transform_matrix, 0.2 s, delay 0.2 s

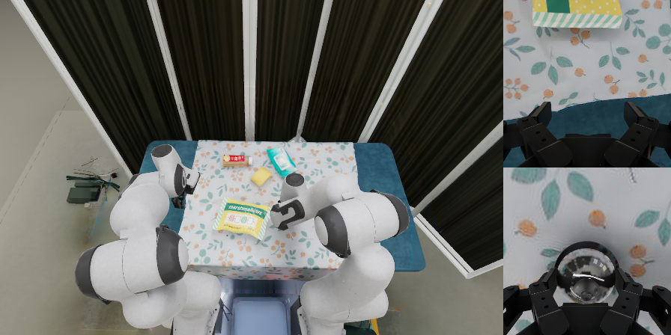R 394 -118 50, 0 -1 -100, -97 -25 0, 66. L 394 328 189, -1 -7 -100, -98 19 0, 85. Camera -155 23 1248, 56 3 -83, 5 -100 0
right matrix: 0.255 -0.967 0.004 0.394 -0.967 -0.255 -0.013 -0.118 0.013 0.000 -1.000 0.050; gripper: 0.066
left matrix: -0.190 -0.982 -0.010 0.394 -0.979 0.190 -0.070 0.328 0.071 -0.003 -0.997 0.189; gripper: 0.085

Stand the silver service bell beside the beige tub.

right matrix: 0.077 -0.997 -0.005 0.380 -0.997 -0.077 -0.002 -0.101 0.001 0.006 -1.000 0.038; gripper: 0.026
left matrix: -0.190 -0.982 -0.012 0.394 -0.979 0.190 -0.070 0.328 0.071 -0.001 -0.997 0.189
